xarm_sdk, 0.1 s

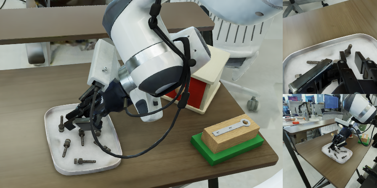R 580 159 39, 13 69 -71, 98 -19 0, 24. Camera -97 213 690, 74 -22 -63, -17 -98 15
arm.set_servo_cartesian([580.4, 159.1, 38.6, 180.0, -44.5, 79.1])
arm.set_gripper_position(230)

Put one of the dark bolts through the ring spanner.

arm.set_servo_cartesian([582.2, 164.9, 34.0, 180.1, -44.6, 79.2])
